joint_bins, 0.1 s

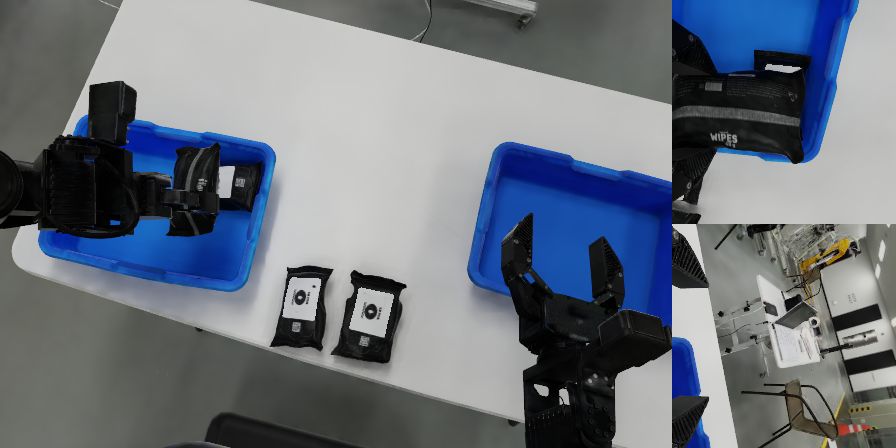R joints 25 -9 5 -115 -22 6 -4, 444 -199 275, 96 9 -25, 2 -97 -26, 90. L joints -7 47 -16 -96 104 53 40, 388 266 149, 29 -25 -93, 19 -93 31, 60. Camera 152 -1 1013, 29 8 -95, 25 -97 0

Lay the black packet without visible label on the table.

129 124 125 125 113 137 133 223 131 127 130 128 128 128 116 48
